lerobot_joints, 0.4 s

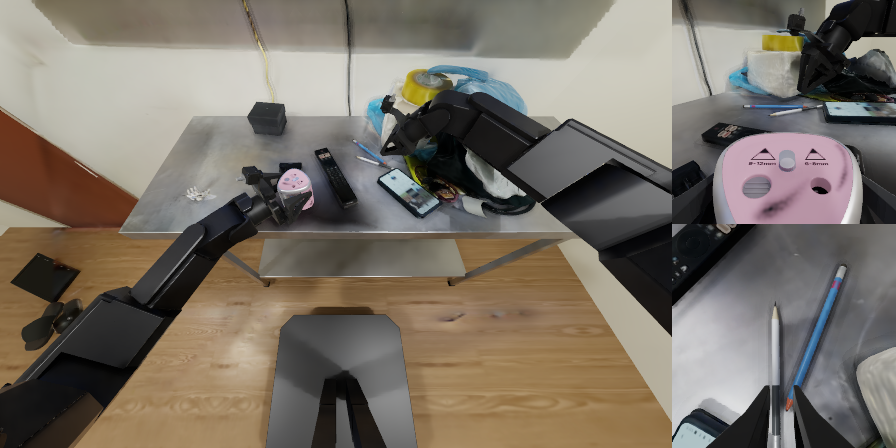R joints -60 30 60 -65 -61 35 56, 683 -122 54, 27 51 -82, 89 -46 0, 15. L joints 8 -34 -23 103 36 -23 -6, 531 116 72, 65 -76 -2, -76 -65 0, 76. Torso joints 40. Base. Camera 220 25 423, 50 0 -87, 0 -100 0
{"right_j1.pos": -59.9, "right_j2.pos": 30.2, "right_j3.pos": 60.2, "right_j4.pos": -65.4, "right_j5.pos": -61.3, "right_j6.pos": 34.7, "right_j7.pos": 55.5, "right_grip.pos": 15, "left_j1.pos": 7.5, "left_j2.pos": -34.2, "left_j3.pos": -23.5, "left_j4.pos": 102.6, "left_j5.pos": 36.2, "left_j6.pos": -22.8, "left_j7.pos": -6.3, "left_grip.pos": 76, "t1.pos": 40.0, "forward.pos": 0.0, "left.pos": 0.0, "turn_left.pos": 0.0}

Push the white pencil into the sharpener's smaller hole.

{"right_j1.pos": -59.9, "right_j2.pos": 30.2, "right_j3.pos": 60.2, "right_j4.pos": -65.4, "right_j5.pos": -61.3, "right_j6.pos": 34.7, "right_j7.pos": 55.5, "right_grip.pos": 15, "left_j1.pos": 6.8, "left_j2.pos": -33.7, "left_j3.pos": -24.3, "left_j4.pos": 100.8, "left_j5.pos": 35.1, "left_j6.pos": -23.4, "left_j7.pos": -4.3, "left_grip.pos": 55, "t1.pos": 40.0, "forward.pos": 0.0, "left.pos": 0.0, "turn_left.pos": 0.0}
